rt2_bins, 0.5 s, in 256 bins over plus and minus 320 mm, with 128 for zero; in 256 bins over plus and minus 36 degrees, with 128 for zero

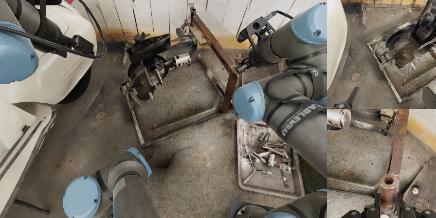R 516 -175 472, 50 16 -85, 64 -73 24, 24. L 372 346 603, 46 -1 -89, 3 -100 2, 88. Camera 33 4 944, 48 14 -87, 17 -98 -7

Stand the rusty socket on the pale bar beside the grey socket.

0 190 170 132 185 102 128 255 128 128 128 128 128 128 0
